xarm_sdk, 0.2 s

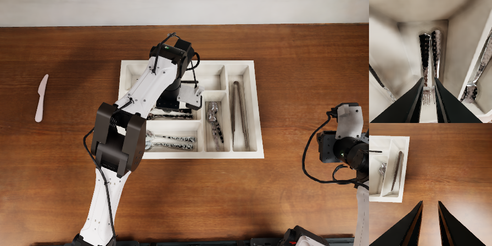R 264 -328 184, 57 2 -82, 2 -100 0, 29. L 421 72 38, -6 9 -99, -99 8 6, 21. Camera 30 35 886, 37 -2 -93, -2 -100 1
right.set_servo_cartesian([264.2, -328.1, 184.3, -179.9, -34.6, 1.4])
right.set_gripper_position(263)
left.set_servo_cartesian([420.6, 71.7, 37.9, 176.3, 4.6, -94.9])
left.set_gripper_position(194)

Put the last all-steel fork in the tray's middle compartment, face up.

right.set_gripper_position(272)
left.set_servo_cartesian([426.1, 72.7, 110.5, 181.0, 2.3, -91.2])
left.set_gripper_position(189)
